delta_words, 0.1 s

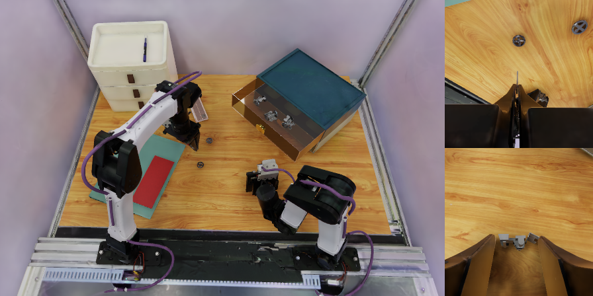R 115 936 443, -15 24 96, 99 1 15, 56. L -105 832 494, 0 100 1, 53 -1 85, 1. Camera 957, -1 86 51, 100 1 0

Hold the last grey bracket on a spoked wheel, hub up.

R close 12 L right 0 tipaway 0 close 1
